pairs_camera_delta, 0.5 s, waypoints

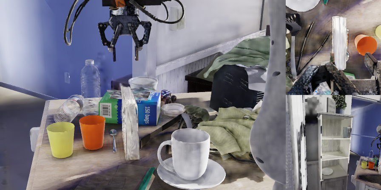R -46 -100 1050, 1 96 30, -99 5 -11, 56. Camera 516, 0 -95 -32

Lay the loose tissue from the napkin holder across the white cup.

position x=-2 y=+94 z=+38 rotation rx=+1.4 ry=-0.7 rz=+0.4 grip=-32
